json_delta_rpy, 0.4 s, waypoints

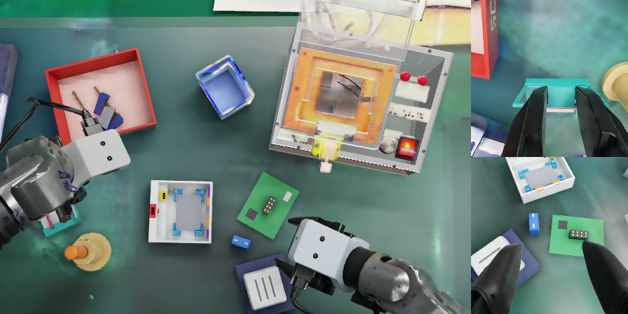R 174 -93 92, 29 68 -67, 92 -40 -1, 49. L 251 189 65, -2 1 -100, -90 -43 2, 22. Camera 169 -15 859, 15 -2 -99, -1 -100 1

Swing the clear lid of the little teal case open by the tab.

{"right": {"position": {"x": -0.2, "y": 0.2, "z": -0.1}, "rotation": {"roll": -0.7, "pitch": 0.4, "yaw": -0.3}}, "left": {"position": {"x": 2.8, "y": -0.8, "z": 2.4}, "rotation": {"roll": -0.3, "pitch": -0.7, "yaw": -0.6}, "grip": 0.15}}
